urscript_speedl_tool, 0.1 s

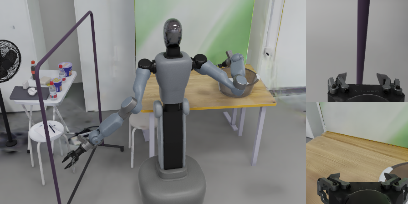R 534 1446 2920, -44 60 67, 84 1 54, 103. L -624 1770 2046, -74 57 -34, -42 0 91, 72. Camera 1732, 0 52 85, 100 0 0

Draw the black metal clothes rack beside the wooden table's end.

speedl(in_tool([0.000, 0.000, 0.000, 0.00, 0.00, 0.00]), a=5) # right
rq_move(0) # right
speedl(in_tool([0.104, 0.017, 0.179, 0.00, 0.00, 0.00]), a=5) # left
rq_move(87) # left
